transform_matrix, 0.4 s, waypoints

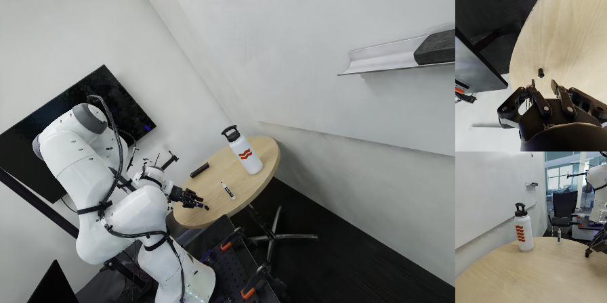R 133 432 56, 48 -13 -87, 26 97 0, 45. Camera 269 -598 598, 12 92 -37, 77 -32 -55
matrix: -0.838 0.259 0.481 0.133 0.223 0.966 -0.132 0.432 -0.499 -0.003 -0.867 0.056; gripper: 0.045

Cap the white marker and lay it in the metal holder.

matrix: -0.838 0.260 0.481 0.133 0.223 0.966 -0.133 0.430 -0.499 -0.004 -0.867 0.022; gripper: 0.044
